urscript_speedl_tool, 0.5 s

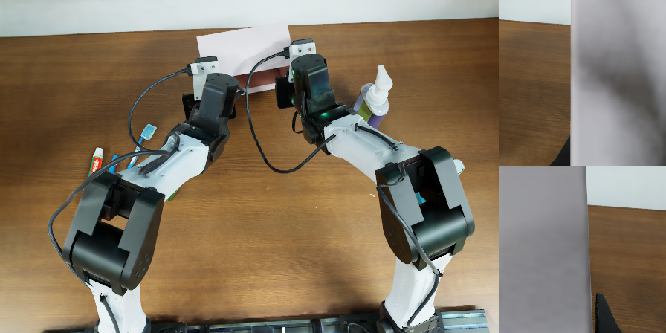R 93 779 521, -16 54 83, 98 0 19, 7. L -92 781 483, -16 54 83, 98 0 19, 3. Camera 899, 0 93 36, 100 0 0

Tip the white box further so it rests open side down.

speedl(in_tool([-0.083, -0.002, -0.044, 0.01, 0.67, 0.00]), a=5) # right
rq_move(255) # right
speedl(in_tool([-0.083, 0.001, -0.046, 0.00, 0.67, 0.00]), a=5) # left
rq_move(255) # left
